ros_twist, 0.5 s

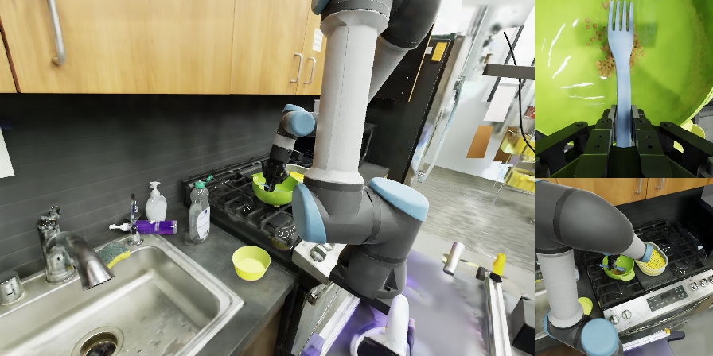R 426 -149 317, 3 28 -96, -99 12 1, 13. Camera -53 525 708, 54 -74 -40, -77 -63 12

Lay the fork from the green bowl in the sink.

twist: {linear: {x: -0.054, y: 0.217, z: 0.106}, angular: {x: -0.19, y: -0.16, z: 0.76}}
gripper: {position: 0.000}
